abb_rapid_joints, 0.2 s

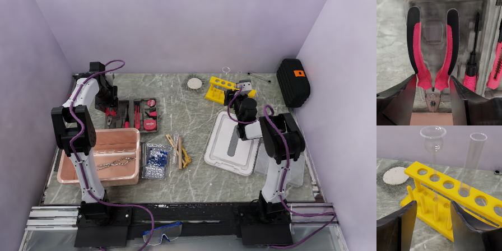R joints 10 115 49 65 0 0, 519 -213 135, 98 18 -1, 18 -98 0, 44. L joints 4 123 103 -51 0 1, 457 341 84, 32 2 -95, 6 -100 0, 45. Camera -166 9 965, 52 -3 -86, -2 -100 2
T_ROB_R: MoveAbsJ [9.9,115.1,48.5,65.4,-0.3,-0.1], vmax, fine, tool0;
T_ROB_R: g_MoveTo 44.4;
T_ROB_L: MoveAbsJ [4.3,122.8,102.6,-51.3,-0.2,1.0], vmax, fine, tool0;
T_ROB_L: g_MoveTo 44.8;

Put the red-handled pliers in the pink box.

T_ROB_R: g_MoveTo 44.7;
T_ROB_L: MoveAbsJ [4.0,122.9,103.4,-51.4,-0.5,0.9], vmax, fine, tool0;
T_ROB_L: g_MoveTo 0.0;
